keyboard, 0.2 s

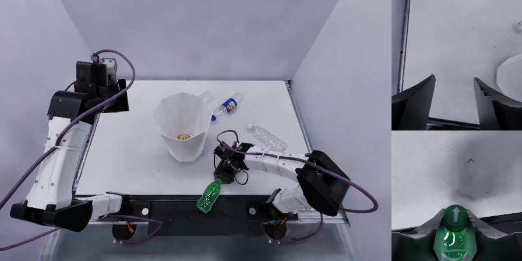R 104 824 242, -14 99 7, 84 15 -51, 29. L -281 514 419, -12 66 74, 99 6 11, 57. Camera 854, 0 86 51, 100 0 0

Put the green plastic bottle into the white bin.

R> a5 r43 w10 i4 q1 j3 x29
